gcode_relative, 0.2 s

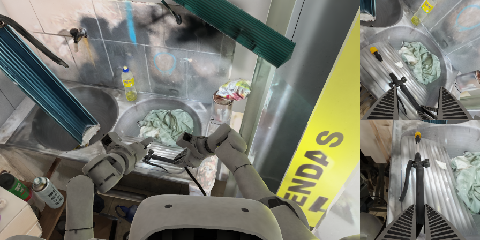R 542 72 37, 19 54 -82, 96 -29 3, 13. L 515 192 184, 70 -14 -70, 41 -72 56, 79. Camera -43 14 1036, 63 4 -78, 4 -100 -2

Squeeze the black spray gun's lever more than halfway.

T1 G91 G1 X0.0 Y-1.4 Z-4.4 A-0.4 B0.7 C0.2 S0.0
T2 G91 G1 X0.0 Y0.0 Z0.0 A0.0 B0.0 C0.0 S80.4
